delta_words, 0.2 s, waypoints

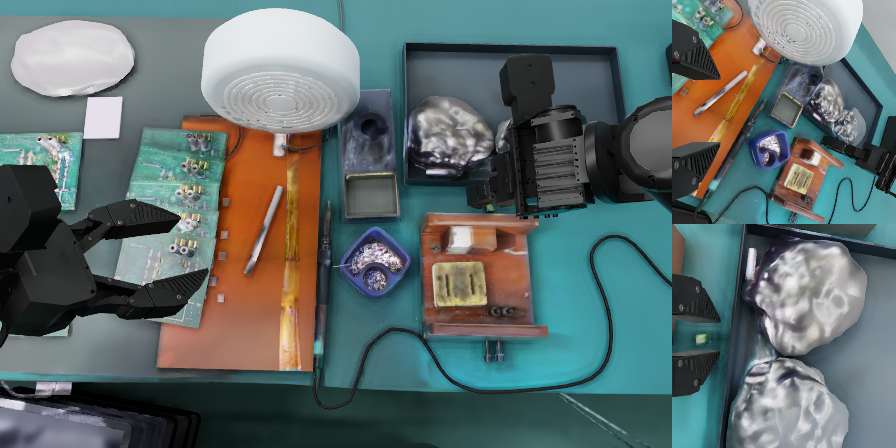R 224 729 255, -1 98 18, 100 0 8, 27. L -154 551 135, 58 75 33, 51 0 -86, 60. Camera 753, 1 96 28, 100 -1 0

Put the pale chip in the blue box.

R right 1 down 3 near 1 close 1 L right 0 close 1
